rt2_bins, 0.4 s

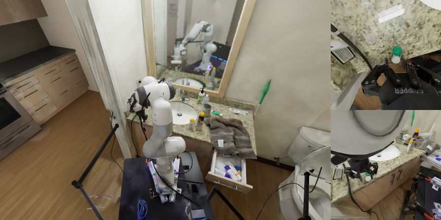R 498 161 20, -1 1 -100, -71 -70 0, 52. Camera -487 50 1028, 73 -8 -67, -11 -99 0

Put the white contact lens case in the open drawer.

0 128 128 128 128 128 128 104
